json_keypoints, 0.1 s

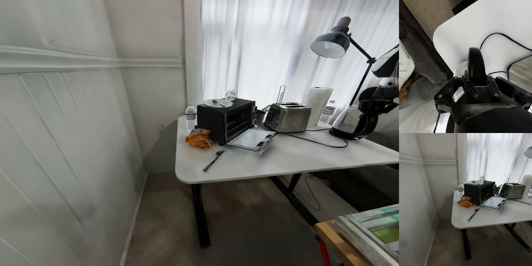R 440 -351 163, 12 -7 -99, 49 87 0, 39. Camera -79 685 419, 87 -16 -46, -18 -98 0
{"arm": {"points": [425.9, -343.1, 281.5, 425.9, -377.0, 162.6, 454.8, -325.2, 162.6]}}

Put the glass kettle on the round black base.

{"arm": {"points": [426.9, -340.1, 280.3, 437.0, -356.0, 161.4, 446.9, -338.3, 161.6]}}
